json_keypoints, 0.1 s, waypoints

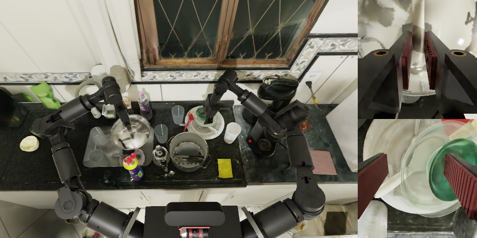R 554 -111 176, 15 11 -98, 97 17 16, 59. L 460 325 250, 0 1 -100, -90 -44 0, 12. Camera -86 34 1227, 52 1 -86, 0 -100 -1
{"right": {"points": [536.9, -123.8, 293.7, 516.1, -117.8, 169.2, 592.8, -104.0, 182.1]}, "left": {"points": [461.0, 324.2, 369.7, 445.8, 318.0, 249.8, 475.0, 332.2, 249.7]}}

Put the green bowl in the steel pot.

{"right": {"points": [558.3, -139.8, 298.7, 539.7, -134.2, 173.7, 617.0, -119.9, 188.4]}, "left": {"points": [461.1, 326.6, 370.1, 451.7, 321.6, 250.2, 469.7, 330.3, 250.1]}}
